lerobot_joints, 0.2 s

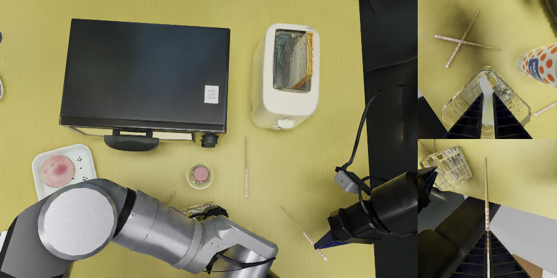R joints -52 -88 66 -104 51 -75 105, 188 -247 193, -39 51 -77, -13 -85 -51, 5. L joints -94 12 -97 -104 74 85 -88, 222 3 93, 18 29 -94, 86 -50 1, 17. Camera 300 3 872, 15 -4 -99, 0 -100 4
{"right_j1.pos": -52.1, "right_j2.pos": -88.4, "right_j3.pos": 66.2, "right_j4.pos": -104.0, "right_j5.pos": 51.1, "right_j6.pos": -75.5, "right_j7.pos": 105.1, "right_grip.pos": 5, "left_j1.pos": -93.7, "left_j2.pos": 12.3, "left_j3.pos": -97.1, "left_j4.pos": -104.0, "left_j5.pos": 73.7, "left_j6.pos": 85.3, "left_j7.pos": -88.1, "left_grip.pos": 17}

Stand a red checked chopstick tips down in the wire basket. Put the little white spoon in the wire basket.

{"right_j1.pos": -52.1, "right_j2.pos": -88.4, "right_j3.pos": 66.2, "right_j4.pos": -104.0, "right_j5.pos": 51.1, "right_j6.pos": -75.5, "right_j7.pos": 105.1, "right_grip.pos": 0, "left_j1.pos": -92.9, "left_j2.pos": 11.7, "left_j3.pos": -98.0, "left_j4.pos": -103.0, "left_j5.pos": 72.9, "left_j6.pos": 84.6, "left_j7.pos": -87.9, "left_grip.pos": 0}
